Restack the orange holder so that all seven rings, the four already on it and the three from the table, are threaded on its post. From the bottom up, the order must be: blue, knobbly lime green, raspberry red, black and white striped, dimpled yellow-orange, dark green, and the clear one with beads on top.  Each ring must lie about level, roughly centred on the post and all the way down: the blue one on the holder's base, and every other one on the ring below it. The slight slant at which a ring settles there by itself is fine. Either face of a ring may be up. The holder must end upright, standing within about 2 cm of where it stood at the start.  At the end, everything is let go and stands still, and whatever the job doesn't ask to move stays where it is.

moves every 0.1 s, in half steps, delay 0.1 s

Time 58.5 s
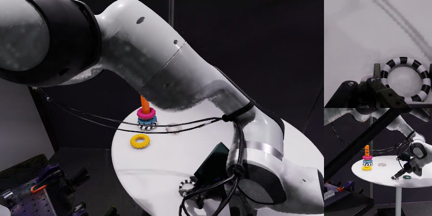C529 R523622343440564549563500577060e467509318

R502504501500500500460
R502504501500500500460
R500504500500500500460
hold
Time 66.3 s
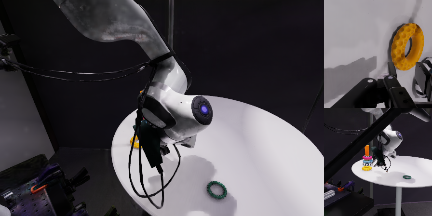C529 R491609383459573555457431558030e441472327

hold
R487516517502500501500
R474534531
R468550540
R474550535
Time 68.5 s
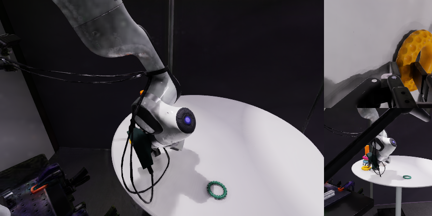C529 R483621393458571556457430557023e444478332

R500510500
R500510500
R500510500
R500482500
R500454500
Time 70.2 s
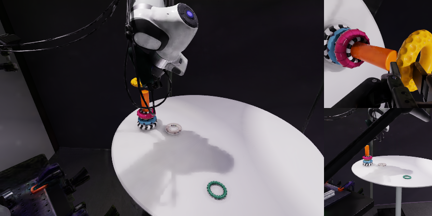C529 R486561424460572557459430559023e422460326

R509508522
R504500508
hold
hold
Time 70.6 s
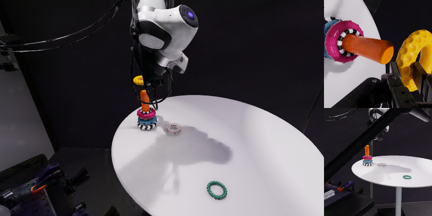C529 R487562427460572557459430559023e424462329

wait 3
R503524499
R503546499
R504558499
R504552501
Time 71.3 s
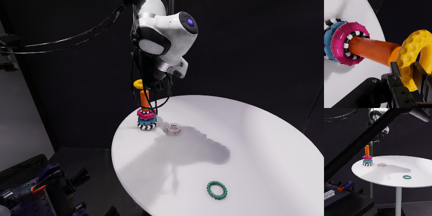C529 R487570426460572557459431559023e426463330

R504536501
R501534503
R503536503
R503542503
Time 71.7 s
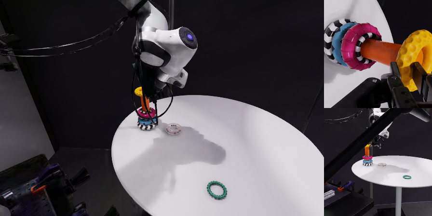C529 R487577426460572557459431559023e430466333

R504560501
R503576503
R503572503
R503556503
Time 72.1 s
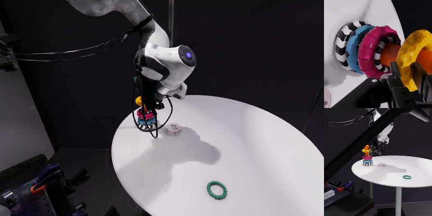C529 R487592425460572556459431560023e434470336

R503530503
R503522503
R503512503502502501514
R504504499502502501506
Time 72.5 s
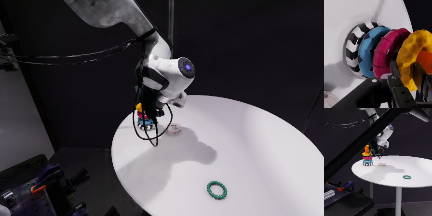C529 R487596425460572557459431559023e436473338

R503500499502500501506
hold
hold
hold
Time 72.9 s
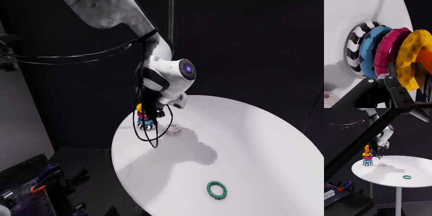C529 R488597425460571557460430559028e437473337

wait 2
R510482489
R520464475
R538452444495508507500
R548456422491518514500
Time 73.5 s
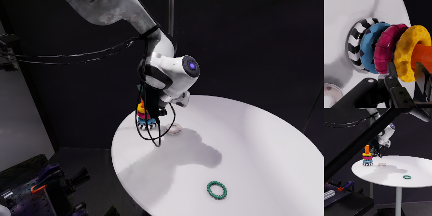C529 R492591420461571558463430561028e437472334

R556480405487526523540
R561496403485532531540
R566510403482534532540
R567514405483534530537
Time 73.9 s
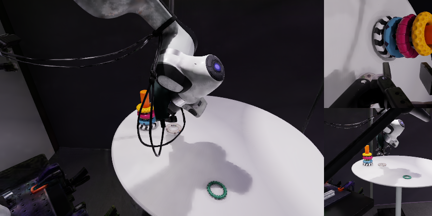C529 R504588402460570559488432572045e439471329

R564516406483532530528
R564520406482532532519
R569524406482532532510
R566526407484532532500
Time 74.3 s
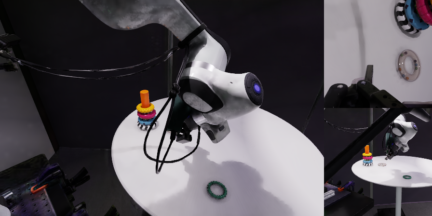C529 R518593382460569561523443579077e448478325

R565526409484532532500
R566528407484532532500
R568528408482532532500
R565528409481532534500
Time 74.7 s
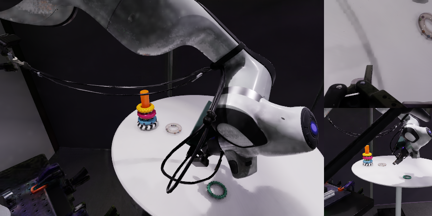C529 R532599362460567563554462575078e458489319

R567526410481532534500
R568528408484530532500
R563532415485528531500
R557536425485526529500
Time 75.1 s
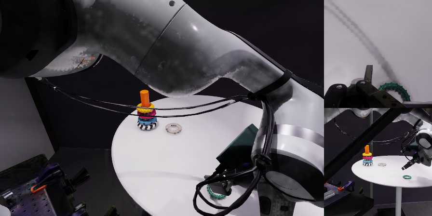C529 R546607339459565564579490560078e467508309

R533540463491516518500
R513538494497506509500
R501520509
R504502506
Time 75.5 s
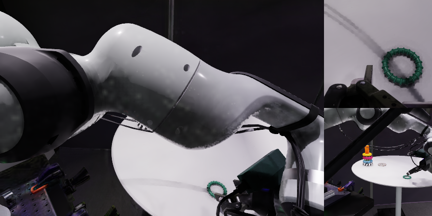C529 R550614334458563565584500554078e471522303

R503494499
hold
hold
hold
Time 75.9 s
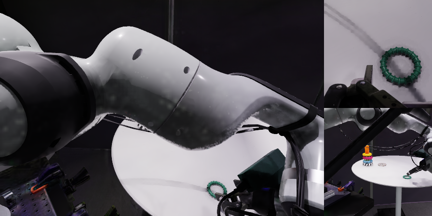C529 R551614334458564565584500554078e471522304

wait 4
R491508518
R483518534498500499500
R480534542
R482542536
R491536514
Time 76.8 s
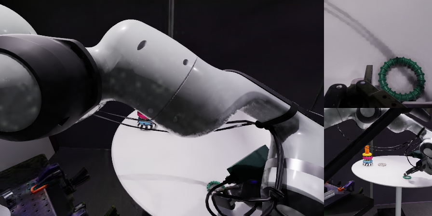C529 R547618341458565564584501554078e471520308

R499526504
R504510501
R504504501
R504504501501500498460
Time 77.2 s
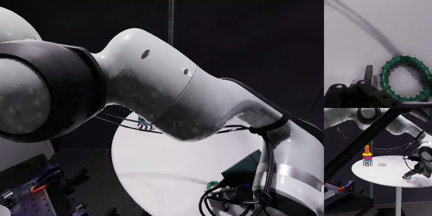C529 R546622342458564564584501554078e471521309

R502504501501500498460
R502504501500500500460
R502502501500500500460
R502502501500500500460
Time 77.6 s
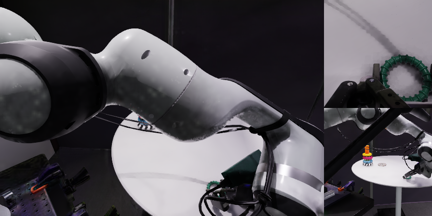C529 R547623342458565564584501554063e471521309

R500502500500500500460
R500502500500500500460
R500476500
R499452502
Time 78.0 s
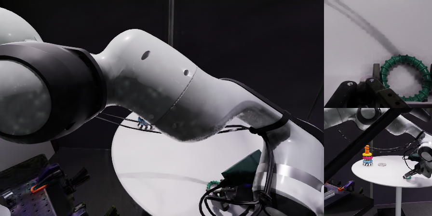C529 R547622342458564564584500554063e470520309

R483420524498494499490
R464410546498490499490
R443424575496488499490
R434438582496486499490
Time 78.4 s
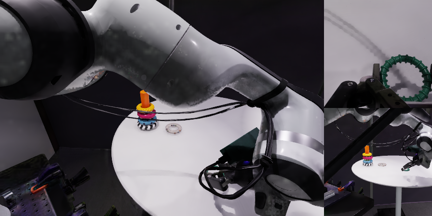C529 R541605351455565561581500559063e466506315

R431446583497486497490
R436442583499486497490
R436438581498486499490
R434438580498486499490
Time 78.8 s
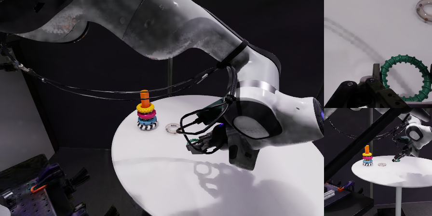C529 R529595368450566555574500567063e459492324

R436440583498486499490
R433440584498486499490
R435442585500486500490
R436442583500486500490
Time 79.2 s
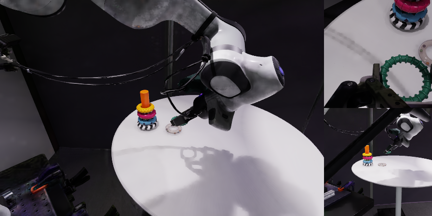C529 R516582386444567549566500575063e450483330

R436446583499486502490
R432448586499484502490
R431458590499484502490
R433462590499484502490
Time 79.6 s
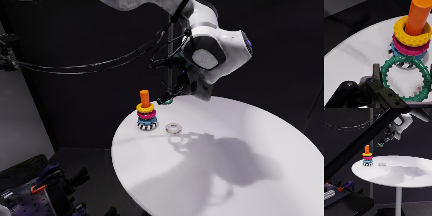C529 R502571405438566542557501582063e443478335

R432472592501484503490
R431478594501486503490
R435500589501488503490
R441514585501488503490
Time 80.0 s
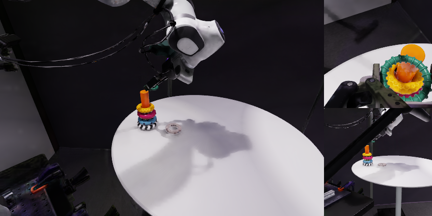C529 R487566425433565535547501588063e439478341

R462526556501494503490
R481528534e507516509
R495512509
hold
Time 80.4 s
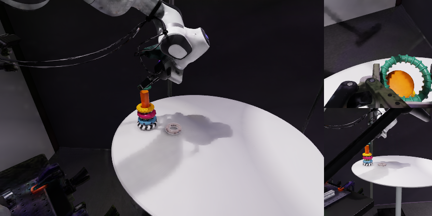C529 R480572436431564533544501590063e439482346

R499496497
R498496499
hold
hold
hold
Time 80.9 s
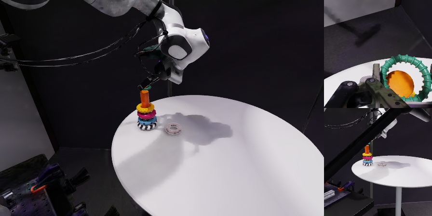C529 R480571436431564533544501590063e439482345

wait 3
R498514495
R495528492
R496538494
R502536501
